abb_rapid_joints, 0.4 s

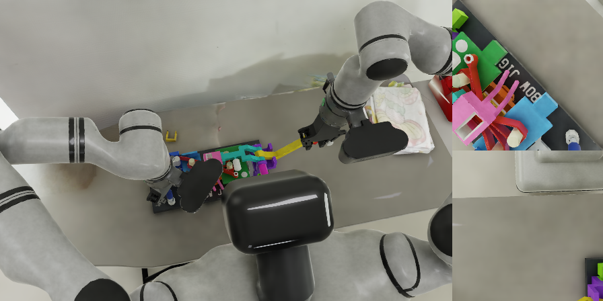R joints 72 56 -115 -114 101 99 -101, 280 -167 193, 14 1 -99, -2 100 0, 22. L joints -80 -60 149 122 95 72 -141, 277 146 99, 18 0 -98, -73 67 -13, 36. Camera -61 85 870, 47 -9 -88, -20 -98 0
T_ROB_R: MoveAbsJ [71.7,56.4,-115.2,-113.6,100.8,98.6,-101.5], vmax, fine, tool0;
T_ROB_R: g_MoveTo 21.5;
T_ROB_L: MoveAbsJ [-80.5,-60.1,148.5,121.5,95.0,72.1,-141.3], vmax, fine, tool0;
T_ROB_L: g_MoveTo 36.4;

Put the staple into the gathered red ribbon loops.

T_ROB_R: g_MoveTo 20.0;
T_ROB_L: MoveAbsJ [-84.1,-56.4,145.0,113.2,88.2,74.3,-114.6], vmax, fine, tool0;
T_ROB_L: g_MoveTo 36.9;
